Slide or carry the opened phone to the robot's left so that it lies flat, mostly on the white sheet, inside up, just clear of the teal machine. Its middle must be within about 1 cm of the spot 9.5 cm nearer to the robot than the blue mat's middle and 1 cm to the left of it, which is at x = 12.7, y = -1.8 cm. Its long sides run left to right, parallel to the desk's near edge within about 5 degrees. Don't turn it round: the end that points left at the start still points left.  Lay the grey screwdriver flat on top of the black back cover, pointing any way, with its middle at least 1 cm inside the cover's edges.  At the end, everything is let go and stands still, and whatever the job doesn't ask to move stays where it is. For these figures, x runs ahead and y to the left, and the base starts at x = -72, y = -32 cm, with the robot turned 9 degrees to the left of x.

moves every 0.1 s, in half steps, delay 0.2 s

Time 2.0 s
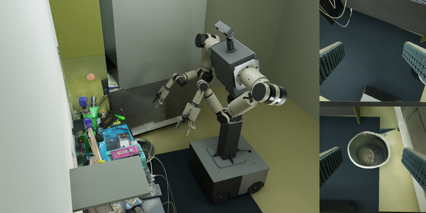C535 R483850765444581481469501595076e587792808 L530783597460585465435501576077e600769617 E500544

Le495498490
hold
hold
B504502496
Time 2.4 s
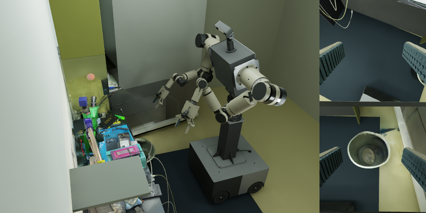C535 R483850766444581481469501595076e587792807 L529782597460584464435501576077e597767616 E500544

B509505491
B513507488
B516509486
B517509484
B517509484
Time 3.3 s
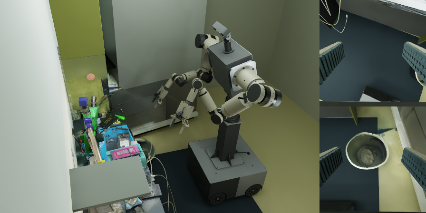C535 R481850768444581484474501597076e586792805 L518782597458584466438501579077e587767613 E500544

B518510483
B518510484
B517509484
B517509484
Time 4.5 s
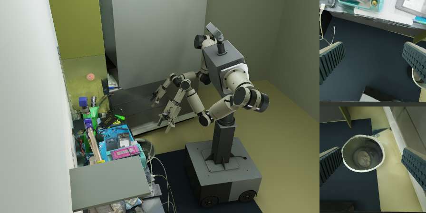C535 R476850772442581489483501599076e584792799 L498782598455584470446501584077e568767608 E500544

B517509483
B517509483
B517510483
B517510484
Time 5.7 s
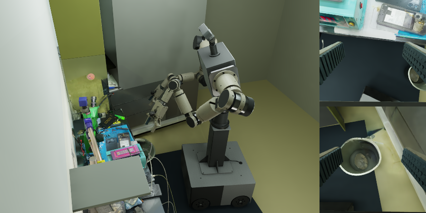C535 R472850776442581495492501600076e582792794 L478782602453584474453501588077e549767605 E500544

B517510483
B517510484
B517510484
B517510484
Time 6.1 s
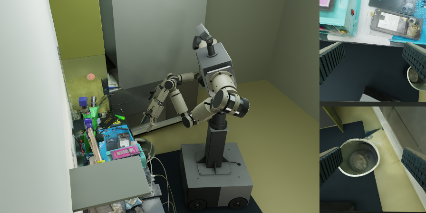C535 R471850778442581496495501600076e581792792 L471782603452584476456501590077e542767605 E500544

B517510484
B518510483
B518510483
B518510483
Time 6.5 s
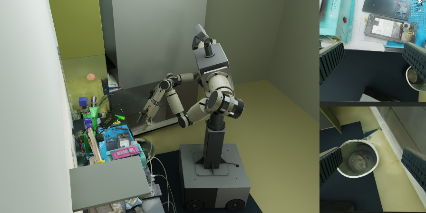C535 R469850780441581498498501600076e581792790 L465782605451584477459501591077e536767604 E500544

B517510483
B517509484
B517509484
B517509484
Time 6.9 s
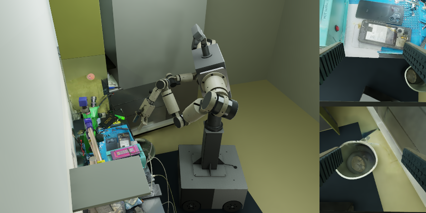C535 R468850782441581500501501600076e580792789 L458782607451584479462501592077e529767604 E500544

B513507488
B508505492
B504503496
hold
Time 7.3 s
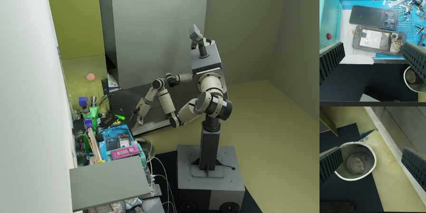C535 R467850783441581501504501600076e579792787 L453782609450584480464501593077e524767604 E500544

hold
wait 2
L492510500502502498500
L486520501502504496500
L486522499500504496500
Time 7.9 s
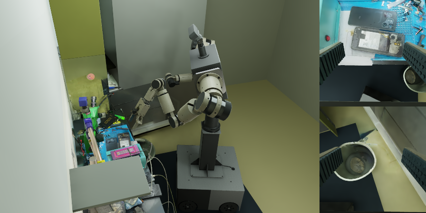C535 R467850783441581502504501600076e579792787 L451783609450585481465500594077e522767603 E500544

L484522497500504498500e478506459
L488514498500504498500e472504453
L488512494500504498500
L486520497502504498500
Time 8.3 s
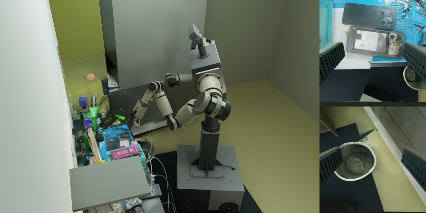C535 R467850783441581502504501600076e579792787 L448788609452586483468501595077e520768598 E500544

L484522499500504496500
L484522499500506496500e479498463
L484520499502506498500e478500455
L484520495500504498500
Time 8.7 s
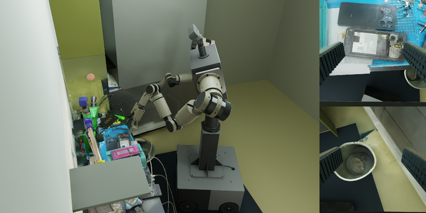C535 R467850783441581502504501600076e579792787 L445792609454588486472500596077e518768594 E500544

L486522497500504496500
L490514498
L490514498500502498500e487498472
L488522498500504498500e487498466
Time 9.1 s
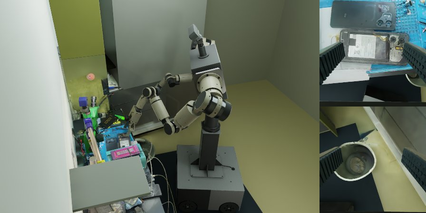C535 R467850783441581502504501600076e579792787 L442796608455588488474500597077e515768588 E500544

L488522494500504498500
L490520498
L492518498500504498500
L494518498
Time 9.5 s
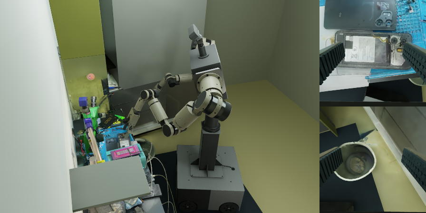C535 R467850783441581502504501600076e579792787 L439801608456589490477500597077e514768584 E500544

L492516498500502498500
L494514498e491494480
L494510498500504498500e491496480
L494510498
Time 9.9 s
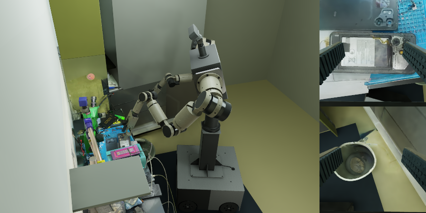C535 R467850783441581502504501600076e579792787 L438805608457590491480500598077e514768582 E500543

L496508500
L498508500
L498508500
L500508498
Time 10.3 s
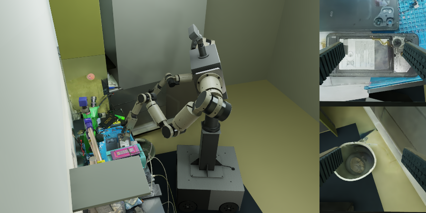C535 R467850783441581502504501600076e579792787 L437806608458590491480500598077e513768580 E500543

L500508498
L498508500
L500506500e496498488
L500506500e496498488
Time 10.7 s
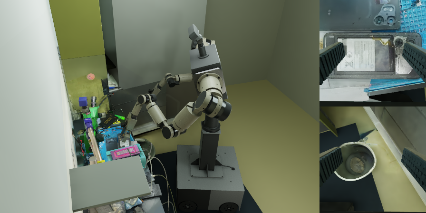C535 R467850783441581502504501600076e579792787 L437808608458590491481500598077e513768579 E500543

L498504500
L500504500
L500504500
L500504500
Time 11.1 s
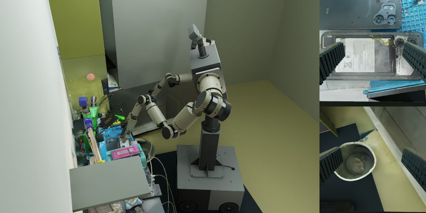C535 R467850783441581502504501600076e579792787 L437809608458590491481500598077e513768578 E500543

L500506500
L500506500
L498504498
L498504498
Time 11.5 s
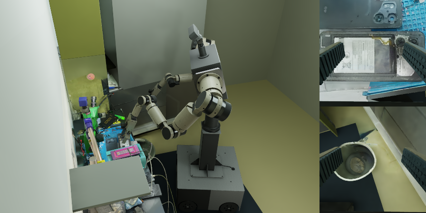C535 R467850783441581502504501600076e579792787 L436810608458590491481500598077e513769578 E500543

L500504500
L500506500
L500504500
hold
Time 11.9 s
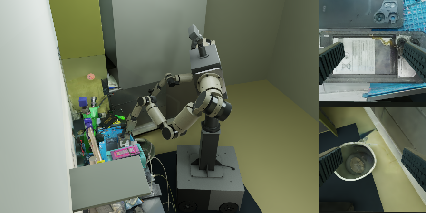C535 R467850783441581502504501600076e579792787 L436811608458590491481500598077e513769578 E500543

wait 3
L500502500
L500504500
L500504500
L500504500
L500506500
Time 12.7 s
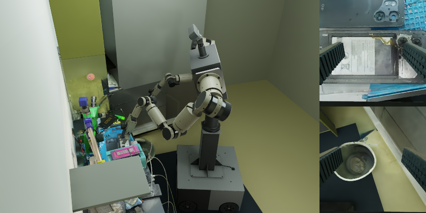C535 R467850783441581502504501600076e579792787 L436812608458590491480500598077e514769578 E500543

L500506500
L500504500
L500504500
L500506500
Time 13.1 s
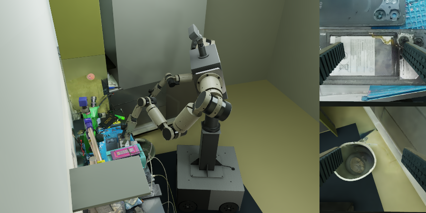C535 R467850783441581502504501600076e579792787 L436813608458590491480500598077e514770578 E500543

L500506500
L500500500
hold
hold
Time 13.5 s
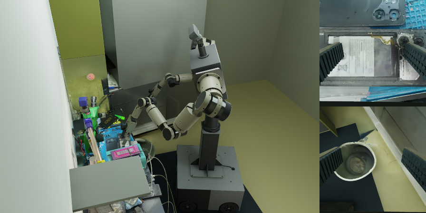C535 R467850783441581502504501600076e579792787 L436813608457590491481500598079e514770578 E500543

hold
L500502500
L500502498
L504502496500498500500
L506502494500496500500
L508502490500494500500
L512502488500492500500
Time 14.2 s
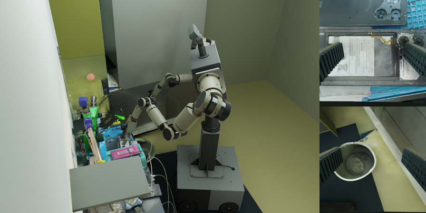C535 R467850783441581502504501600076e579792787 L437813607457590490479500598078e515770577 E500543

L512502488500492500500
L510502488500494500500
L510502488500494500500
L510502488500494500500
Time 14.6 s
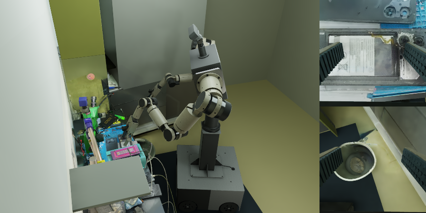C535 R467850783441581502504501600076e579792787 L439813604458590488474500596078e516772577 E500543

L508502492
L506502494500496498500
L506502492500494498500
L506502492
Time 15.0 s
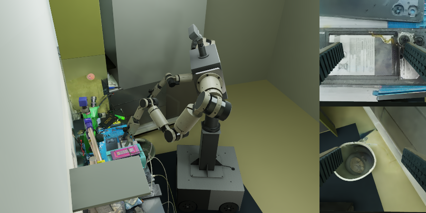C535 R467850783441581502504501600076e579792787 L440813603458590487471500596078e517773577 E500543

L506502494500498500500
L506502494500496500500
L506502494
L506502496500496500500
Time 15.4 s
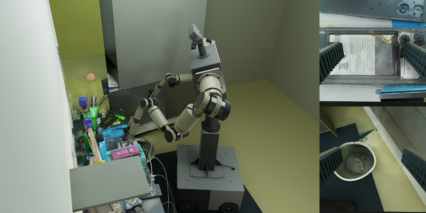C535 R467850784441581502504501600076e579792787 L441813602458590486468500595078e517773577 E500543

L504502494
L504502496
L504502496500498500500
L504502496
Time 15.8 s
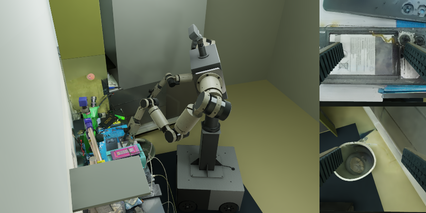C535 R467850784441581502504501600076e579792787 L442813601459590485467500594079e517773577 E500543

L504502496500496498500
L504502496
L504502496
L506502494500498500500
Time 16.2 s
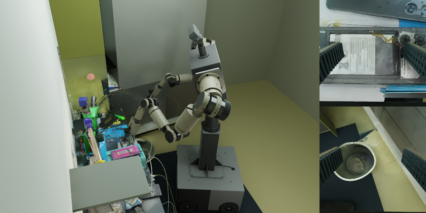C535 R467850784441581502504501600076e579792787 L442813600459590484465500594079e518774577 E500543

L506502494
L504502496
L504502496500498500500
L504502496
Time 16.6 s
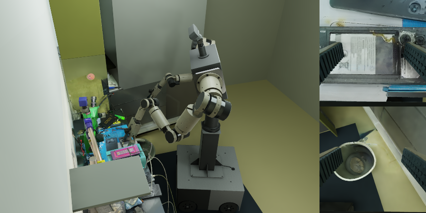C535 R467850784441581502504501600076e579792787 L443813599459590484464500593079e518774576 E500543

L504502498
L502502498
hold
hold
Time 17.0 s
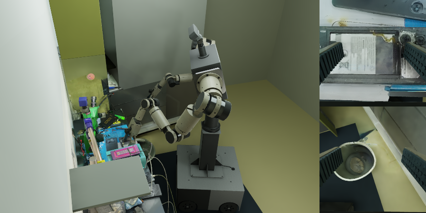C535 R467850784441581502504501600076e579792787 L443813598459590484463500593079e518774576 E500543

hold
L500500500
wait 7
L500478502
L500456504
L493446530500512502464
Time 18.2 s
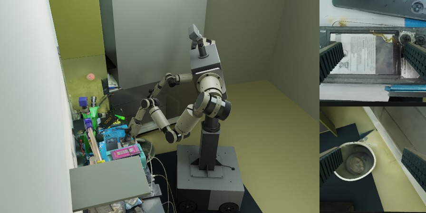C535 R467850784441581502504501600076e579792787 L444810598460590483463501593078e517772578 E500543

L490442554500524502465
L492466544500518500474
L493490530500512500493
L495496526500510500500
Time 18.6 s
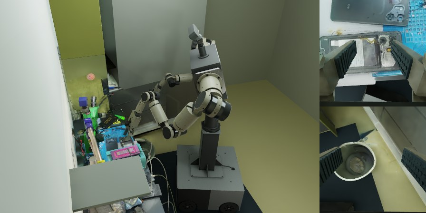C535 R467850784441581502504501600076e579792787 L442802606458590488473500596042e514769580 E500543

L497498526500510500500
L497498528500510500500
L495498526500510500500
L497498518498508500500e490490494
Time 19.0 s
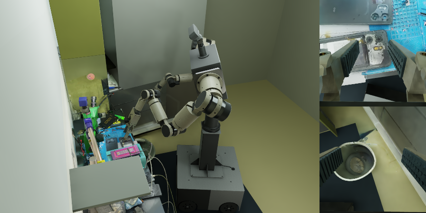C535 R467850784441581502504501600076e579792787 L442801613457590492481500598042e512767582 E500543

L497498518498508500500e488488495
L495498524500508500500
L495498526500510500500
L495498526500510500500
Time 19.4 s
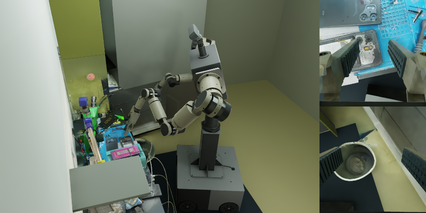C535 R467850784441581502504501600076e579792787 L441801618457590494488500599042e511765583 E500543

L497500526500510500500
L497500528500510500500
L497498520500506500500
L497498518500508500500e490488496
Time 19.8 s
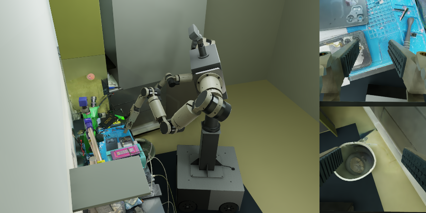C535 R467850784441581502504501600076e579792787 L440801624456590497494500600042e510763584 E500543

L497500522500510500500e490488496
L495498520498508500500
L497498520498508500500
L497498518500506500500
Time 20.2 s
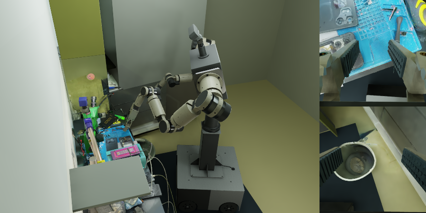C535 R467850784441581502504501600076e579792787 L439801628457590500500501600042e508762585 E500543

L497500516500506500500
L497500516
L499500514500506500500
L498498512
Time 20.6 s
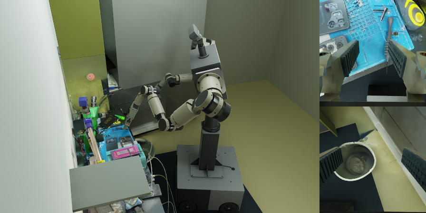C535 R467850784441581502504501600076e579792787 L439801632456590501504501600042e508760586 E500543

L498498510500504500500
L498500508
L498500508
L498500508500504500500
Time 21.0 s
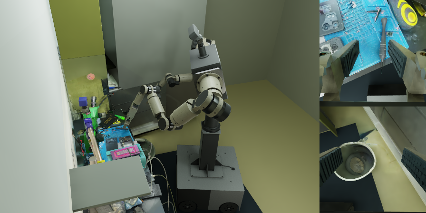C535 R467850784441581502504501600076e579792787 L438800634457590503507500600042e507759587 E500543

L498500508
L498500506498504500500
L498498506
L500498506
